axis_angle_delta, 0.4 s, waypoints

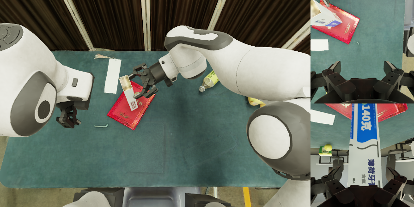R 488 133 175, -43 83 -36, -89 -45 3, 85. L 335 260 317, 0 0 -100, -100 -2 0, 85. Camera 161 11 864, 36 2 -93, 8 -100 1

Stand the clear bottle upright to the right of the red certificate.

right position: 3.8 -8.5 1.7; rotation: -0.75 -0.61 0.25 12.3; gripper: 8.5
